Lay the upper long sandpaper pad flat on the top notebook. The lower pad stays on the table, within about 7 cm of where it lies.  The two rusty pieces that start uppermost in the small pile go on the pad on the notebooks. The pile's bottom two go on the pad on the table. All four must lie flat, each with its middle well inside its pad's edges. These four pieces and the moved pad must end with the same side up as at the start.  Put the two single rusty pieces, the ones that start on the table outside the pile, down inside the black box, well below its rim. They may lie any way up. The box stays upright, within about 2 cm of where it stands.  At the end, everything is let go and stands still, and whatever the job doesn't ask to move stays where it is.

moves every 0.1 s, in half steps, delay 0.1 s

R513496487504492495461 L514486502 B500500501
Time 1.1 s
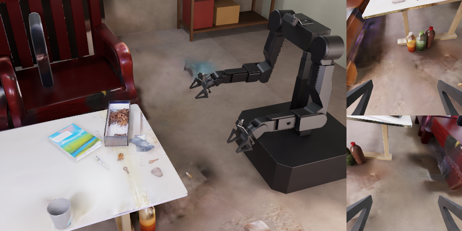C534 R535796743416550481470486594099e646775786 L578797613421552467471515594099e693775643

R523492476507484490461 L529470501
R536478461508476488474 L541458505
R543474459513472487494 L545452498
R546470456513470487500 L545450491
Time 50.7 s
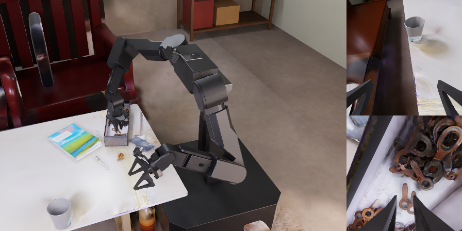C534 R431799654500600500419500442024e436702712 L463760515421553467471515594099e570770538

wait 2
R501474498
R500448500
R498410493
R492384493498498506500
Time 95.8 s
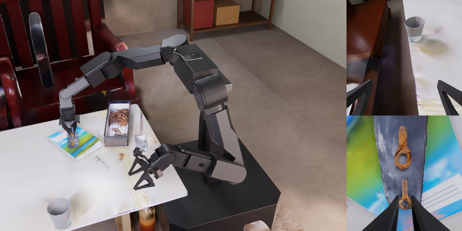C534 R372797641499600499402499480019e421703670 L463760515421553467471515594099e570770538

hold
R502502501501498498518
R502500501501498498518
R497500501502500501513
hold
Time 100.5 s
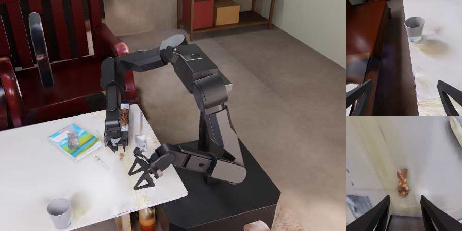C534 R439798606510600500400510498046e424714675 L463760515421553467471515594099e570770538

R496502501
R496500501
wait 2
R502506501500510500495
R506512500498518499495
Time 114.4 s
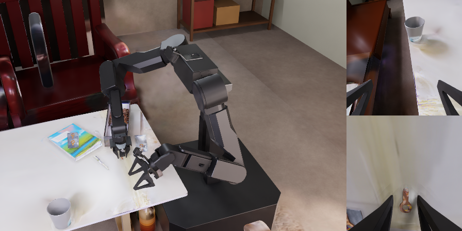C534 R441803601501600499402501480036e423714667 L463760515421553467471515595099e570770538

R497506501
R497504501
R497504501
R497504501
R497504501
R497504501
R497504501
R497504501
R497504501
R497504501
R497504501
R497504501
R497504501
R497502501
R497500501
R497500501502500501495
R497500501502500501495
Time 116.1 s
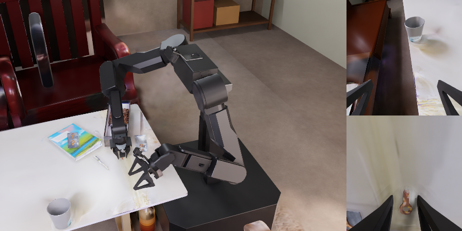C534 R441803601501600499402500480035e423714666 L463760515421553467471515595099e570770538

R498500499500500500490
R502500501500498500490
R502500501500500500490
R502500501500500500490
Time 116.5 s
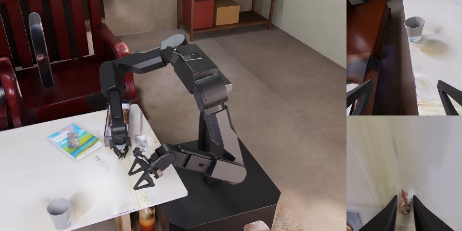C534 R441803601500600499402500479021e423714666 L463760515421553467471515595099e570770538

R501500503500500500490
R501500503500500500492
R499500502500500500494
R499500502500500500495
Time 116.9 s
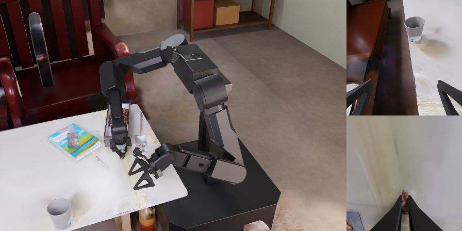C534 R441803601500600500402500479008e423714666 L463760515421553467471515595099e570770538

R499500502500500500495
R499500502500500500495
R497502501500500500495
R497490501500500500505
R500478500
R498472499
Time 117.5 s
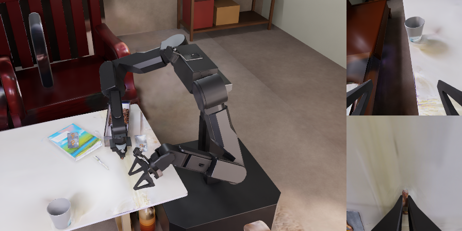C534 R442803602501600500402501479007e423714666 L463760515421553467471515595099e570770538

R497470497
R487474496
R485480495
R487484496
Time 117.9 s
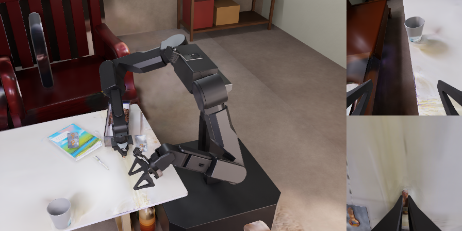C534 R443802602501600500402502478007e423713667 L463760515421553467471515595099e570770538

R487484496
R487484496
R489488496
R495492496
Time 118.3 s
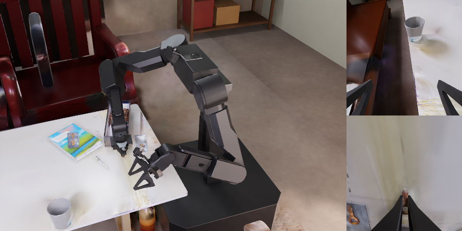C534 R442800602501600500402500478007e423712667 L463760515421553467471515595099e570770538

R499496497
hold
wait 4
R499470502
R499442502
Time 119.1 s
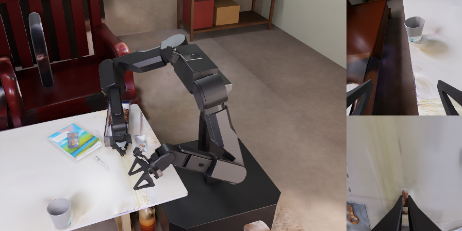C534 R442798602501600501402501479008e422710669 L463760515421553467471515595099e570770538

R510412516499500502500
R525402533499502502500
R544436552501500498500
R551470558
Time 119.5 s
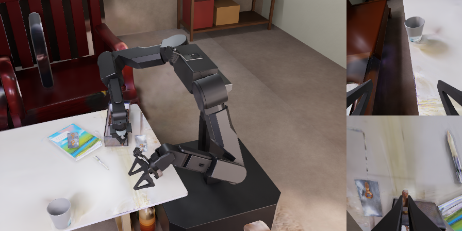C534 R444782608499600501402500482008e422703675 L463760515421553467471515594099e570770538

R553494563503498499500
R542502547e502490520
R545508550506498496500e503492516
R544506558507500498500
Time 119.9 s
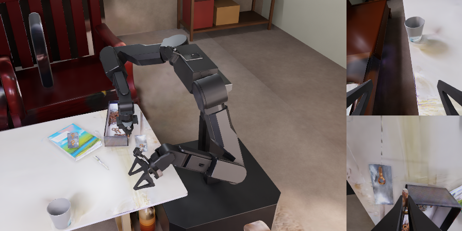C534 R451781617500600502401500483008e423701684 L463760515421553467471515595099e570770538

R549504568504500499500
R542508553
R547520549506500496500
R549534556505502497500
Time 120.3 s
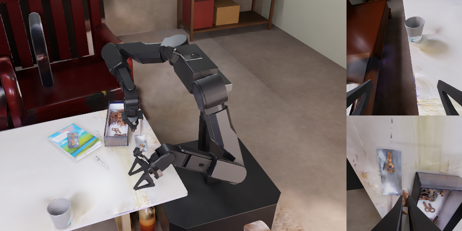C534 R455780626496600503401497485007e425701690 L463760515421553467471515595099e570770538

R552532555506500494500
R539542542506500494500
R526554523
R523568520504498495500e519560512
